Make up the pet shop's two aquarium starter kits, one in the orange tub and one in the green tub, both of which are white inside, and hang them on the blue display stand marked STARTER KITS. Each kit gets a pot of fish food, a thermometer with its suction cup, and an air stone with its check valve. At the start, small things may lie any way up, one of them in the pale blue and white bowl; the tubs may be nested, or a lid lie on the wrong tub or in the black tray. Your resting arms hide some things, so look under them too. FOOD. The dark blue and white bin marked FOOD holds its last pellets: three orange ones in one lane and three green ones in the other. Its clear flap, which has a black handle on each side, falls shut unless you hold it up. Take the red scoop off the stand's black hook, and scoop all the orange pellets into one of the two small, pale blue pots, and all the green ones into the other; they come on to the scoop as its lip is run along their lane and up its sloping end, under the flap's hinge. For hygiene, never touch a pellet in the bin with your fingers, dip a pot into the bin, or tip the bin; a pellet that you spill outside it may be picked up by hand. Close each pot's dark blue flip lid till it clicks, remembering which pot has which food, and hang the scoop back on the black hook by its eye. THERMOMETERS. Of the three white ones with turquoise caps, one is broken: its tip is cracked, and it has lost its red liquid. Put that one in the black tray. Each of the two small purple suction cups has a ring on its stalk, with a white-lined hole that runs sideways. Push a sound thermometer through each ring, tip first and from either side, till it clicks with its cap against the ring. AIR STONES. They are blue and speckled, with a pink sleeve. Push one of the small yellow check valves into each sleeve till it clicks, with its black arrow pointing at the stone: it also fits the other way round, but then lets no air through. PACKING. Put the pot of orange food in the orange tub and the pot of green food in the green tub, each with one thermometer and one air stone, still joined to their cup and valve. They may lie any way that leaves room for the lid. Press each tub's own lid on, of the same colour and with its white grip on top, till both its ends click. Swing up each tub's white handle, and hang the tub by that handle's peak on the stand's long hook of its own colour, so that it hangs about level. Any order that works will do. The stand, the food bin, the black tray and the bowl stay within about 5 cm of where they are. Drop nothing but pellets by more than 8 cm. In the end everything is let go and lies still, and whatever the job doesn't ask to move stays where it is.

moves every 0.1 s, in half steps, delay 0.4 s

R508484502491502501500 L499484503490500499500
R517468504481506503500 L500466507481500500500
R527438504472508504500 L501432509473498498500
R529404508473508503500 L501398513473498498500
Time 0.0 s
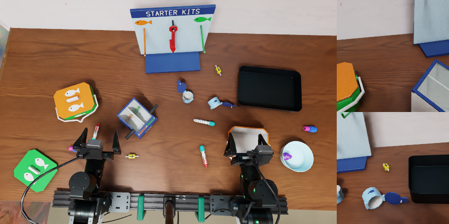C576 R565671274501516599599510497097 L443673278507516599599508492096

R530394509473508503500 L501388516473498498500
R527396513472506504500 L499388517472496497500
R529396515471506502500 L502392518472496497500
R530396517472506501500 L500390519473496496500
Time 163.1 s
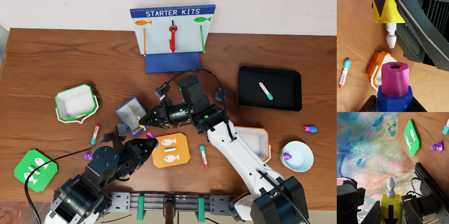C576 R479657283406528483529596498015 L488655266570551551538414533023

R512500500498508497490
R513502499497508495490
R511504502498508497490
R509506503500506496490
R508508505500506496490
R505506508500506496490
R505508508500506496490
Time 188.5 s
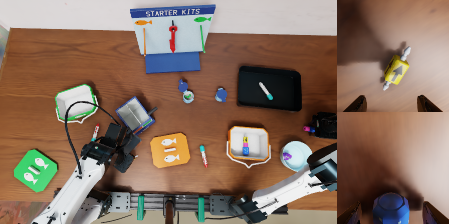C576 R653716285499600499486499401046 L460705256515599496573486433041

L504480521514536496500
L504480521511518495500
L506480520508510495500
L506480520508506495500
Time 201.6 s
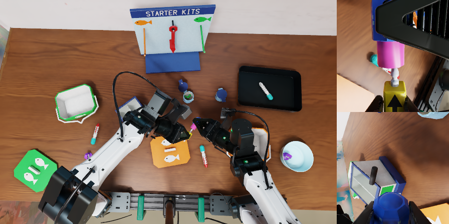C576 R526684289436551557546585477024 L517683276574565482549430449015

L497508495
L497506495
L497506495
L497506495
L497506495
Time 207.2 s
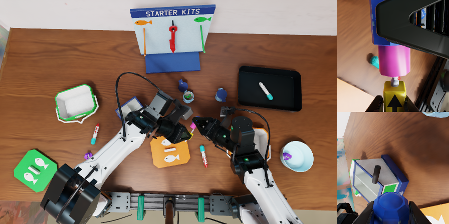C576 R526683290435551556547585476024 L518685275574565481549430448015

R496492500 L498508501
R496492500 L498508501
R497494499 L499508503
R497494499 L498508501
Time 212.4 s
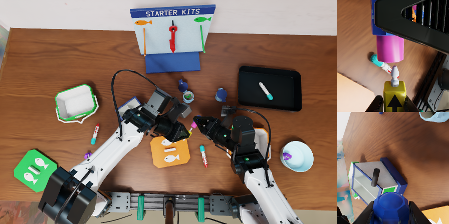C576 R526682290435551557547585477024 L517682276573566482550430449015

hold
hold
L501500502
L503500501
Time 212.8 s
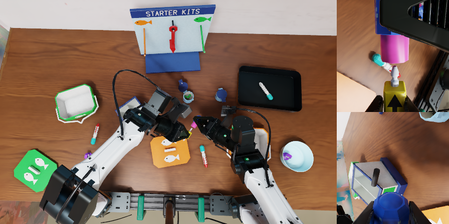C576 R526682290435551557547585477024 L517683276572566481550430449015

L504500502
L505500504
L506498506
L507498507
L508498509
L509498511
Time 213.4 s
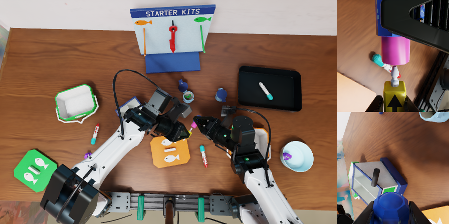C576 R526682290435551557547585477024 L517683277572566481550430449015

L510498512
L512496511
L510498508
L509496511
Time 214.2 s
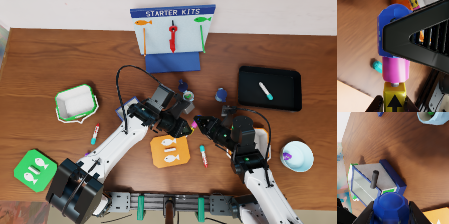C576 R527682291437551558547585476024 L519683280572566481550430449015

R498500497 L509496511
R497500495 L508496509
R495500496 L505498508
R495500496 L505498508
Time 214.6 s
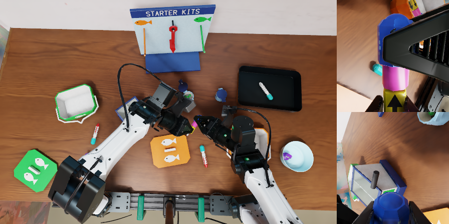C576 R527682291437551558547585476024 L520682281572566480550430450015

R495500496 L505498508
R495500496 L505498508
R495500496 L505498508
R495500496 L505498508
R498500497499498503519 L503498505
R499500498499498503519 L502500503
R499500498499498503516
R508506505 L497504495
R524500501500508496500 L496504493
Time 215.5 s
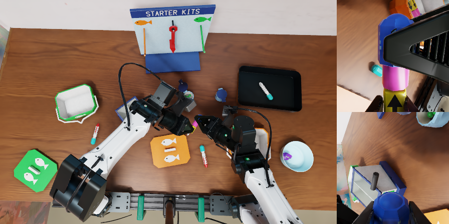C576 R527682291437551558547585476025 L520682281572566479550429450015

R539492494500510493500 L496504493
R548482486501508494500 L496504493
R552476488504506495500 L496504493
R550480489503504493500 L468500502499496503490
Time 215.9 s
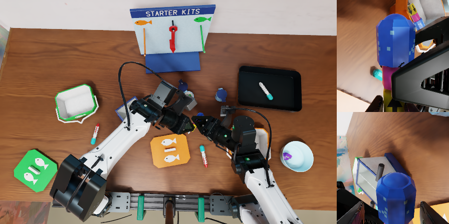C576 R525681289432549555545587478042 L521682283573566481550430448015

R546482490503502491500 L439498513499492506490
R548490493502502489500 L416496518501490509490
R552496495499502487500 L408486523509490506490
R556502498497502485500 L410482522513492506490
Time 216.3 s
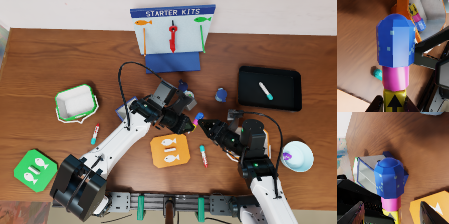C576 R530679286433550555544586475042 L521682283573566482550430449015

R544502502500500486500 L432486513512496504490
R558510498495500482489 L432490513510496505490
R576522492486500478489 L427494511507496507490
R592526491484500475494 L414492517508492509490
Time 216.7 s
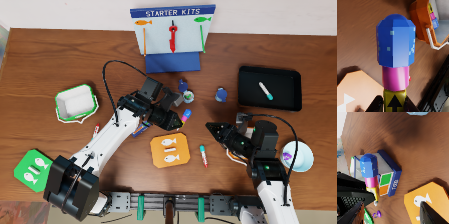C576 R537677282435554553545584471042 L511683286570569484557431455015

R594524492487496473500 L411490521510492508490
R595526489488492470500 L411486521513492509490
R594528487488492470500 L415486523513494509490
R597534485486492466500 L416484525514494510490
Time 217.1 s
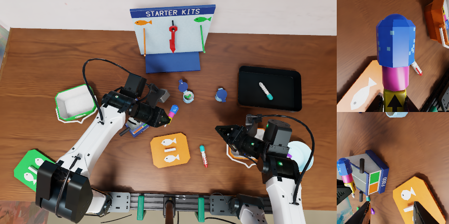C576 R546678279438562548549578461032 L497681290568572490563434459015

R602536482482492464500 L416480528514494510490
R602538477478492466500 L415480531515492512490
R601540476476492466500 L413482532513492513490
R599540472474494467500 L412486530510492512490
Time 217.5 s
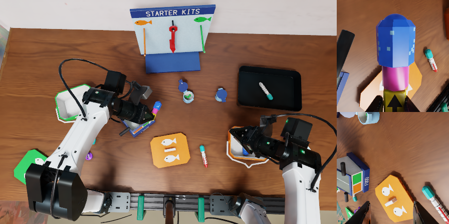C576 R557679277442570542553571454031 L484682293565576494569437464015

R598540468472494468500 L412488533509492513490
R579536471477494475500 L434496526508496512490
R581536467474494474500 L434504523503496512490
R588536463469496474500 L428508520501492513490
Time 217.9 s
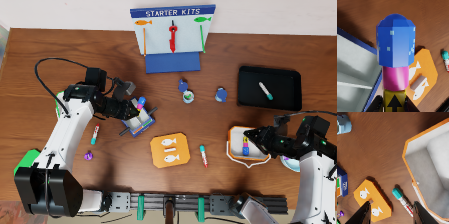C576 R572682275451580534562560449031 L469681297560580501576443470015

R598536461467496474500 L415506526500490514490
R602538456464496473500 L414508525498488515490
R603538453463496472500 L415510526498490515490
R605538452461496473500 L415512523498490515490
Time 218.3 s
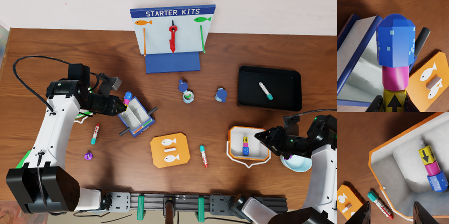C576 R583685273459587527568549445031 L457679301555583506581448474015

R582534454467496478500 L435508518499494513490
R581534453465496479500 L433510514497492514490
R587532451464496478500 L425512517495488515490
R596532450462496477500 L413518520492486517490
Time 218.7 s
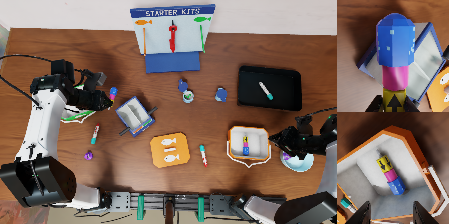C576 R595688271467593517571536440031 L446680305549587509586453481015

R586530449463496479500 L412524518489484516490
R573528451465496482500 L420526516489484516490
R561524454469498484500 L431524511488484515490
R551522458473498487500 L442520509489486512490
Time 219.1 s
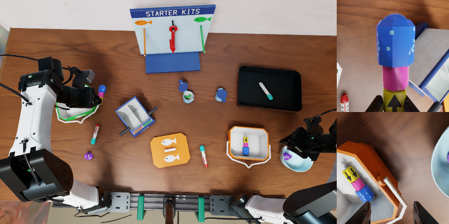C576 R607691268476597507574523437031 L435681308543590511590459488015

R543520460475498490500 L454516506490488511490
R532518465479498492500 L460516504491488508490
R523516469481498496500 L466514503491490508490
R518514472483498496500 L469514501493490507490
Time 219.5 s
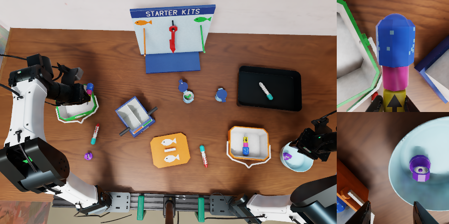C576 R618693265485599497575510435031 L422685312534594510594466498015

R516514473485498498500 L474514500492490505490
R516514473485498498500 L474514500492490505490
R516514473485498498500 L474514500492490505490
R513512475486500497500 L473514498492492505490
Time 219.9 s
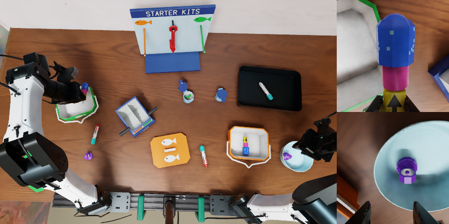C576 R621694264487599494576506435031 L417687313529595509595470503015

R509506485491500497500 L480510499495494503490
R503502491 L485508498497494502490
R501502494 L488504496
L490504495
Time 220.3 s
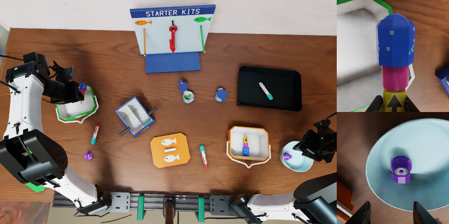C576 R622695262487599491576504435031 L415689313527596507596473507015

L490504495
L491504497
L492504495
L494504499
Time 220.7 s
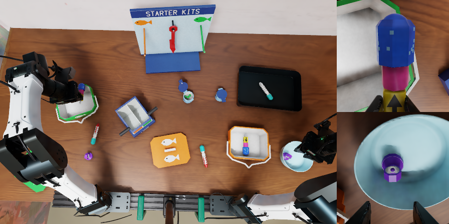C576 R623695260489599487576500435031 L413689313526596506596474509015

hold
hold
hold
hold
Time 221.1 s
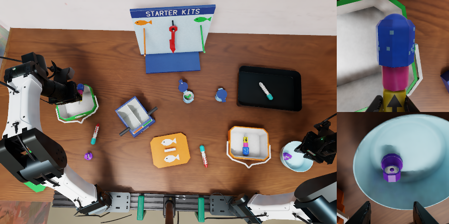C576 R623696260489598486576500435031 L412690313525597506596474510015

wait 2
L501514497
L501526494
L502540492
L505552485494498499490
L505556485494498499490
L506558484493498497490
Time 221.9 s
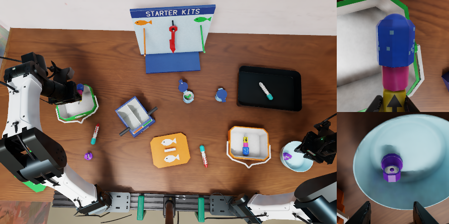C576 R623696260489598486576500435031 L412690314525597507596475511015

L506558484493500497490
L506554484493500497490
L506542484493500497490
L506538484
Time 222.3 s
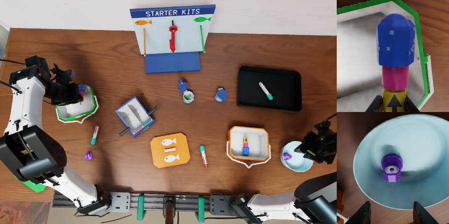C576 R623696260489598486576500435031 L411696314524597508596475511015

L506536487
L507536486
L506536484
L506534484
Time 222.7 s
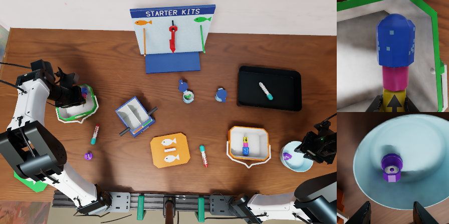C576 R623696260489598486576500435031 L411702314524597507596475511015

L506534484
L506534484
L506528484
L506522484
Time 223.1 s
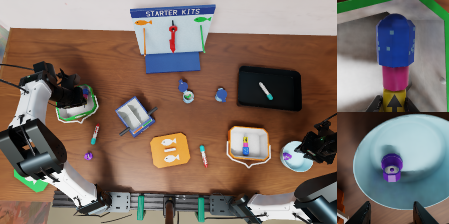C576 R623696260489598486576500435031 L411705314524597507596475511015

L506518484
L507516486
L506512487
L504506495
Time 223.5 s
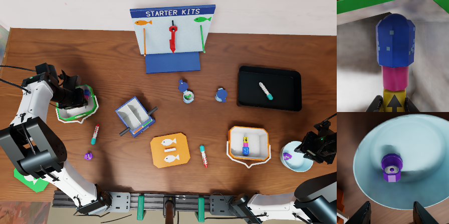C576 R623696260489598486576500435031 L411708314525597507596475511015

L502502496
hold
hold
hold
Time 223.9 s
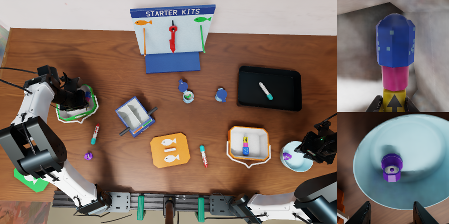C576 R623696260489598486576500435031 L412710312525597505596474512015

hold
L501498502501500502514
L501498502501500502510
L500498500500500500508
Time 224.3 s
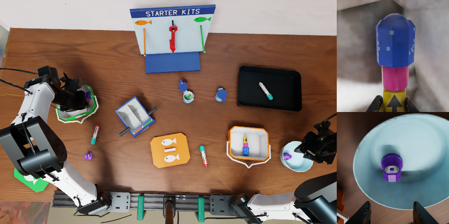C576 R623696260489598486576500435031 L412710312525597505596474512015

hold
hold
hold
L501478502
L501458502
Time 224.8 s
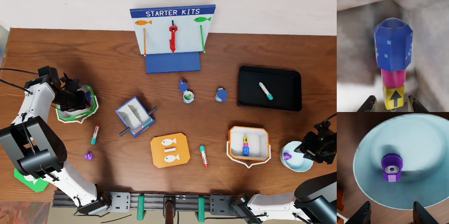C576 R623696260489598486576500435031 L412710312525597505596474512025

L499432506
L493406519509500503500
L493396514517502508513
L493398504523504509513
L498416475526508512507
